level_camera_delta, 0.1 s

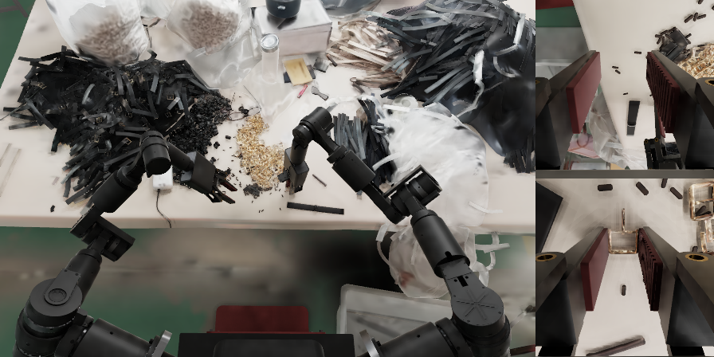R 109 1179 501, 0 100 0, -40 0 92, 23. L -97 1099 440, 50 86 -6, 11 0 99, 36. Camera 1195, 2 91 41, 100 -2 0

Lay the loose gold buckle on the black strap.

R502494496500501500495 L500500500500500500502
